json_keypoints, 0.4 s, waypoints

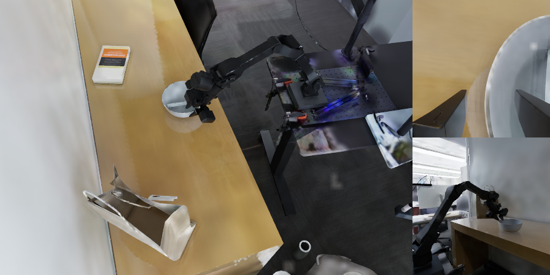R 562 86 75, 60 -3 -80, 20 -96 19, 36. Camera 635 843 1075, -10 -53 -84, -98 18 0
{"arm": {"points": [489.4, 89.6, 171.0, 556.0, 112.6, 70.0, 567.3, 58.7, 80.7]}}

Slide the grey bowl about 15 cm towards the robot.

{"arm": {"points": [491.3, 88.1, 154.8, 557.8, 111.6, 53.8, 569.1, 58.1, 64.1]}}
